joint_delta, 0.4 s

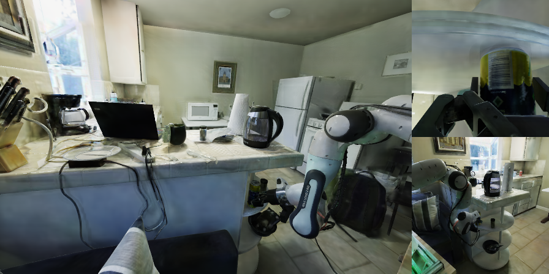R joints -16 71 5 -114 -25 237 -10, 630 1 -277, 78 23 -58, -28 96 0, 65. Camera 134 617 293, 82 -49 -28, -50 -86 4

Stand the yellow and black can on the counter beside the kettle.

R499505502505503501498454
